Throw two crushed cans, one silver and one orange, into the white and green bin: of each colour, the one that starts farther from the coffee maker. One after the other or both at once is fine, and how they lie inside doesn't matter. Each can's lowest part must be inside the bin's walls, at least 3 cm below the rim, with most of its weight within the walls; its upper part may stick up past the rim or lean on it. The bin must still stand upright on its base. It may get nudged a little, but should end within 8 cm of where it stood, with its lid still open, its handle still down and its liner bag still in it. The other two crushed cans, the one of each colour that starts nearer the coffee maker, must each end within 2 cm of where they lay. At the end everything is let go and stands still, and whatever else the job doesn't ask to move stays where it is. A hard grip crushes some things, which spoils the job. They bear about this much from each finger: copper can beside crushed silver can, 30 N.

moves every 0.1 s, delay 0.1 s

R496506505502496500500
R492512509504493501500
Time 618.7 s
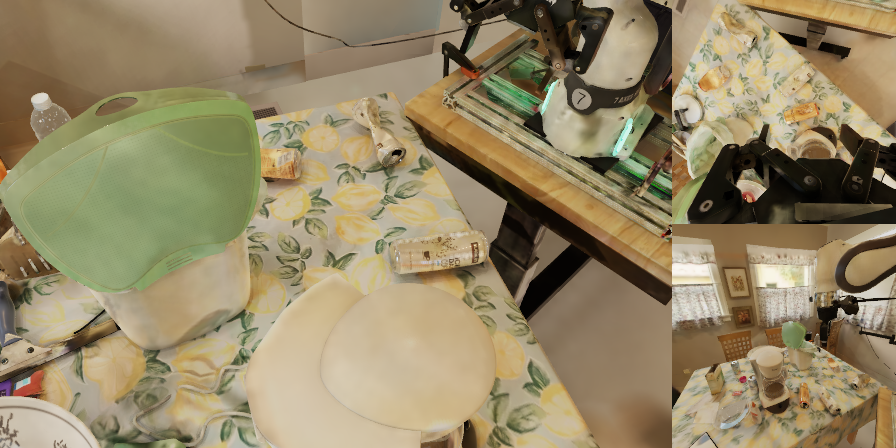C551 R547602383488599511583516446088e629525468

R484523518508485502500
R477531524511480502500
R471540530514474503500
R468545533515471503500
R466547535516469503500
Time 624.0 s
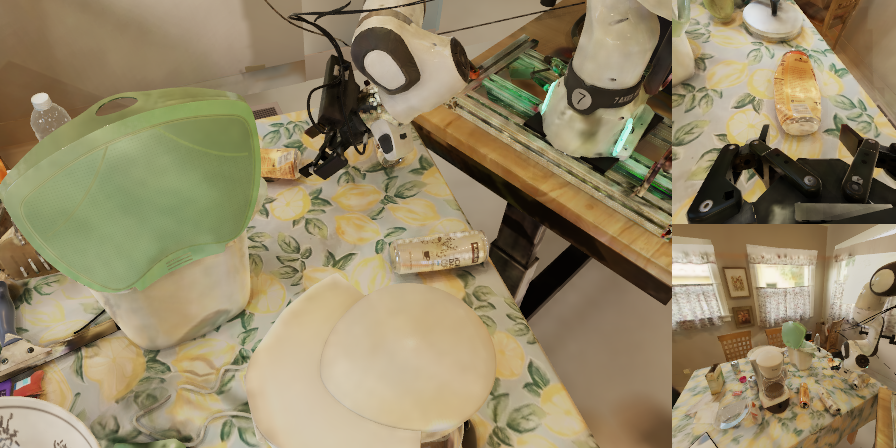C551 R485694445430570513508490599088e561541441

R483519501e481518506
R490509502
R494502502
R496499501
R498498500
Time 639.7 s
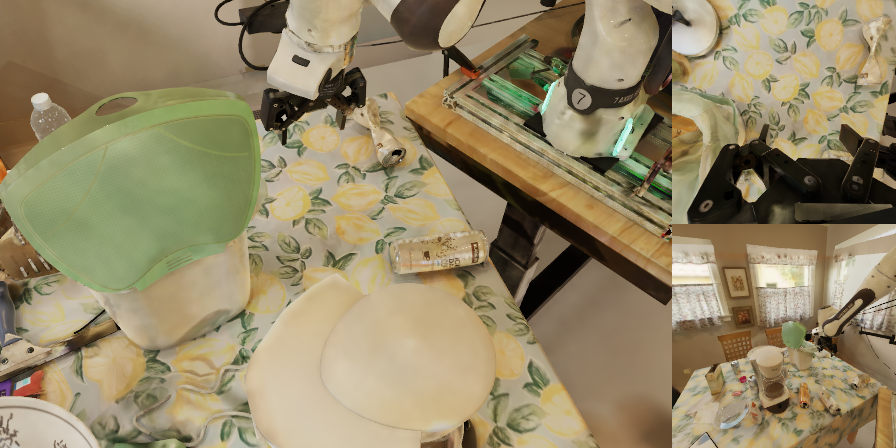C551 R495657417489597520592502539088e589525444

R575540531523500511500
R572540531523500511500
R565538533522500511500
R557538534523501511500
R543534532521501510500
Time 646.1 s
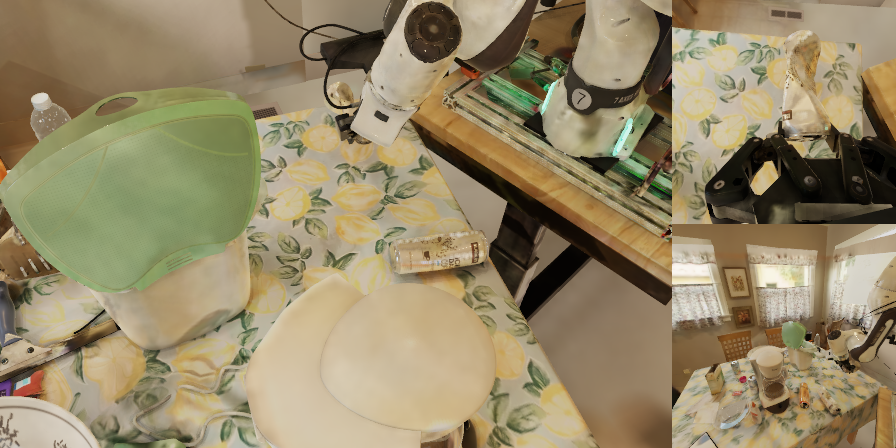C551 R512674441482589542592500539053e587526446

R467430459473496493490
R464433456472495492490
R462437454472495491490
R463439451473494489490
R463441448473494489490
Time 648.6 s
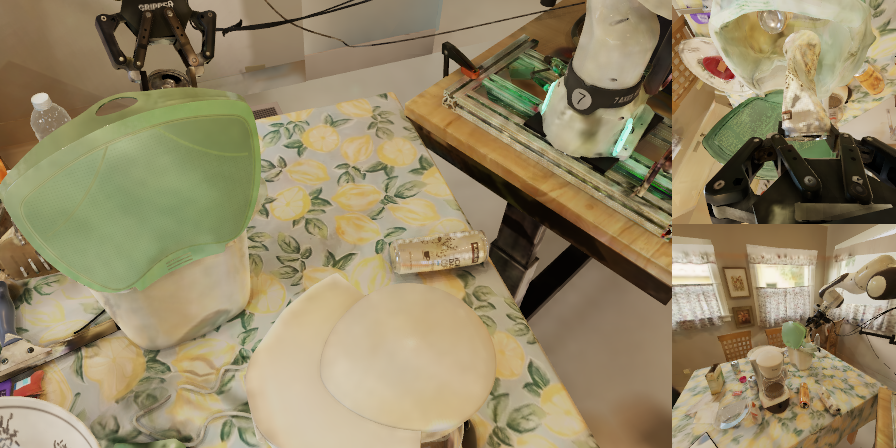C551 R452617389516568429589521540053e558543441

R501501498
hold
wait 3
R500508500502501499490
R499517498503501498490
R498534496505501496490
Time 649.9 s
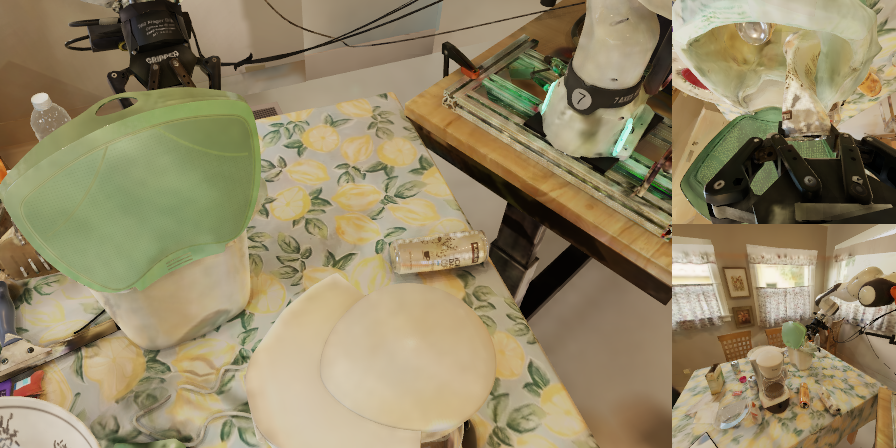C551 R454635386523569431590511541053e552550438

R492558493509500498490
R493554495508500499490
R493548497508500500490
R494544498508501501490
R494534498507500501490
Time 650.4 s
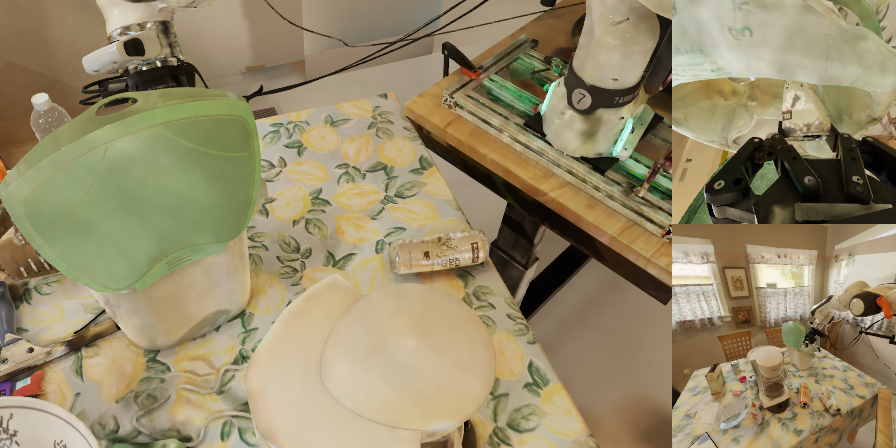C551 R453655383526571435591504542053e546560434

R495526499506500502490
R495516500505500502490
R496510501505500502490
R496505501504500502490
R497504501504500502490
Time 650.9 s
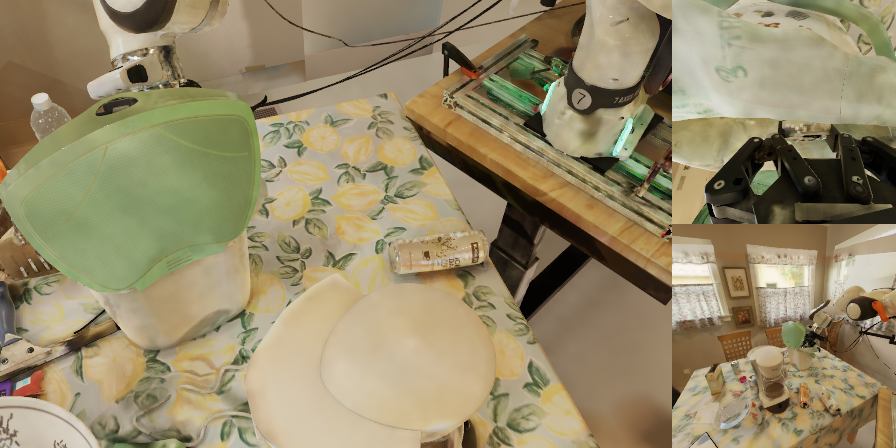C551 R452662382527572436591503541053e544563433

R497504501504500502514
R497505501504500502513
R498504501503500502513
R499502500502500501507
hold
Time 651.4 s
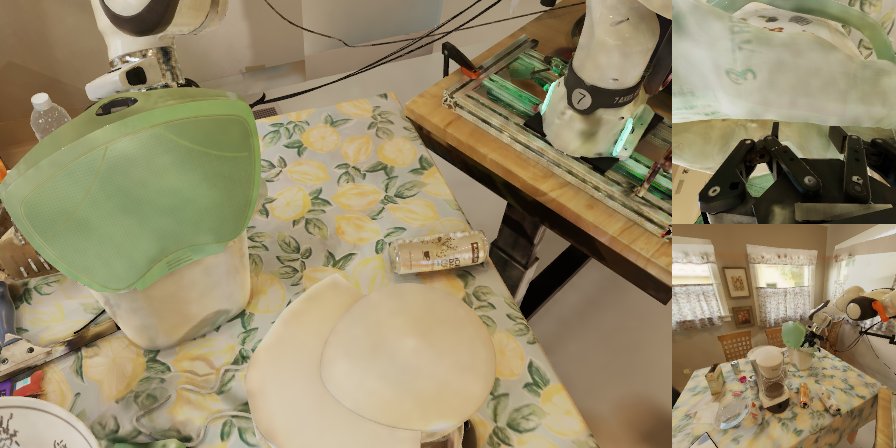C551 R451663382525575438591503542066e544564433

hold
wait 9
R501491501
R500482502
R499465504
R499450506
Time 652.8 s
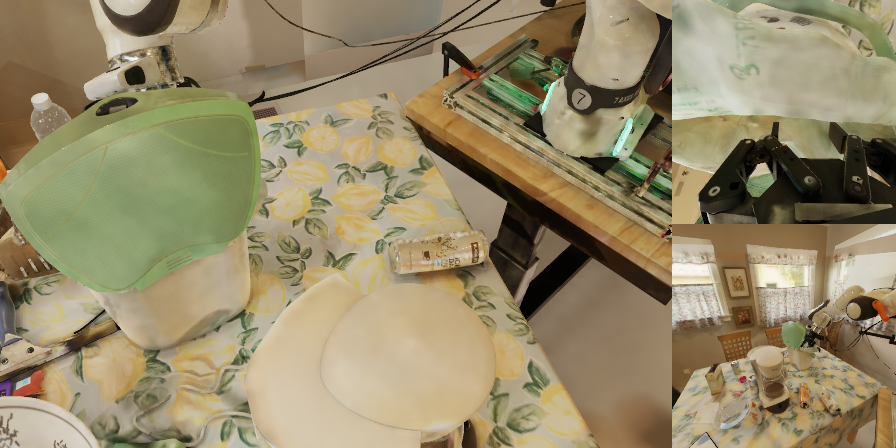C551 R451661382525575439591504541066e544562433

R498436510504500502523
R497427515507500504523
R496431517511500507521
R497438517514500509511
R499453514514500509500
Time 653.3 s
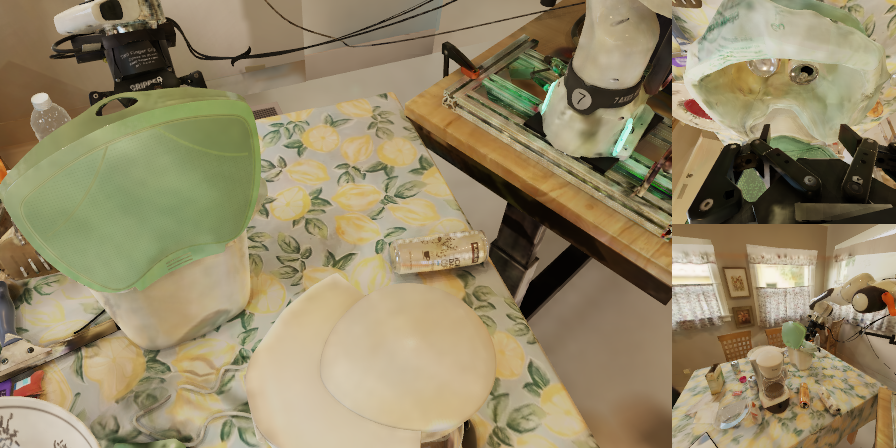C551 R447639386518581445591507541087e550554434

R499464512513501508500
R499477510510501507500
R500486509508501505500
R502495507504501503500
R503500505
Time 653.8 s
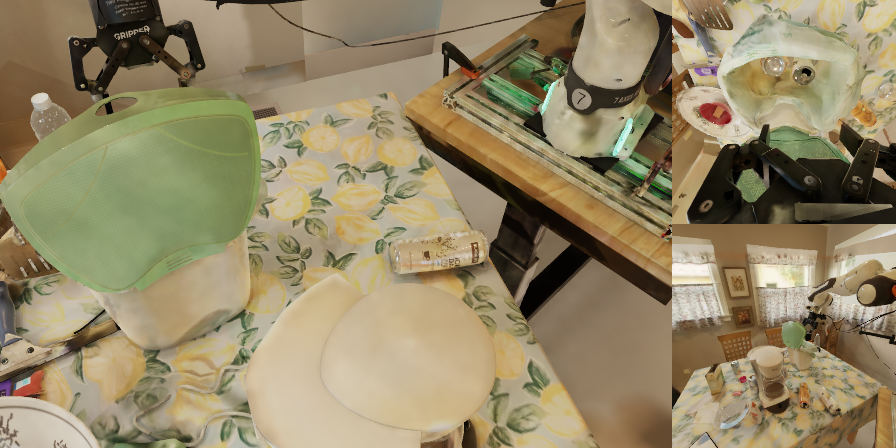C551 R445625390510590457590510542088e556547433

R504502504
R505503503
R505502502
R505501502
R505500501
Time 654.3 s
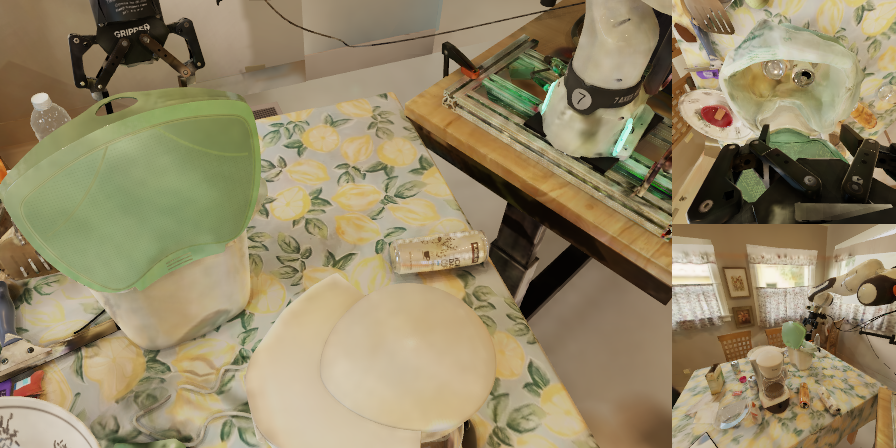C551 R444626391509590458591511541088e557547433

R504499501
R503499500
hold
hold
hold
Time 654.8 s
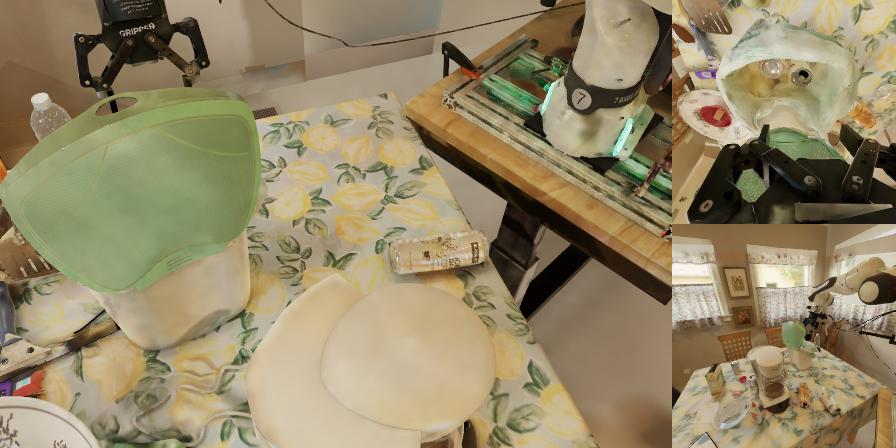C551 R446626391509590458591510541088e558546433

hold
hold
hold
hold
hold
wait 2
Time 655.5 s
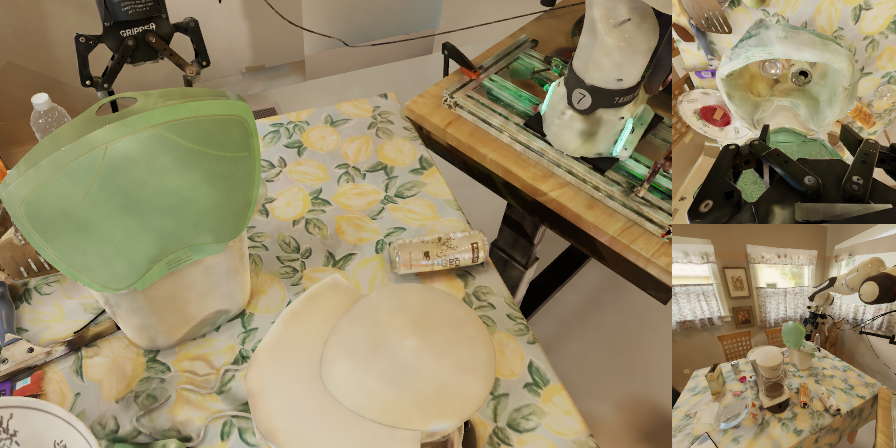C551 R446626391509590458591511541088e558545433

hold
hold
hold
hold
hold
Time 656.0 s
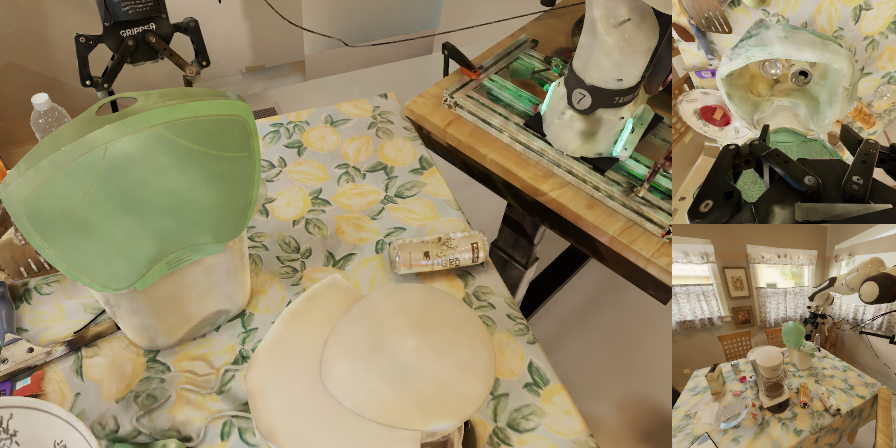C551 R446626391509590458590511541088e558545433

hold
hold
hold
hold
hold
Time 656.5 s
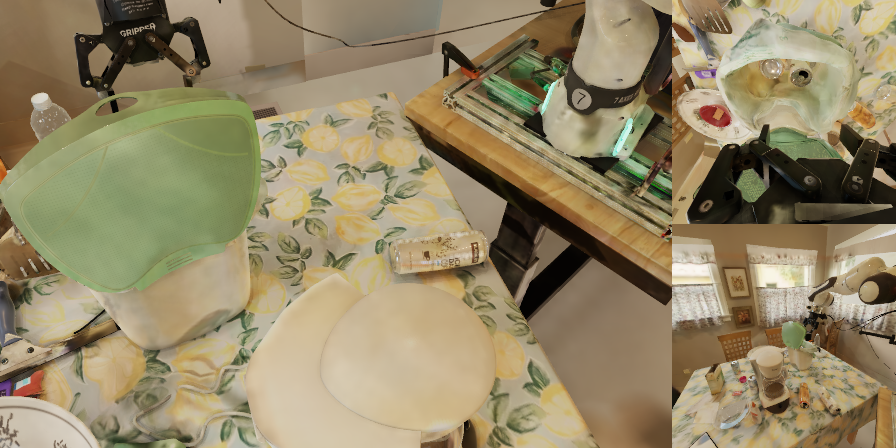C551 R446626391509590458590511541088e558545433

done
